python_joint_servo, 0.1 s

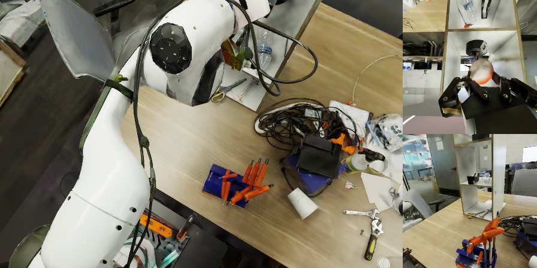R joints 1 -6 3 -98 -6 155 7, 717 46 796, 88 1 -48, -1 100 1, 58. Camera 251 -115 1345, 22 13 -97, 54 -84 1
arm.servo_j([0.024, -0.096, 0.045, -1.713, -0.113, 2.698, 0.127])
arm.gripper.move(0.058)

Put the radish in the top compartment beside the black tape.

arm.servo_j([0.024, 0.157, 0.045, -1.422, -0.055, 2.687, 0.042])
arm.gripper.move(0.020)
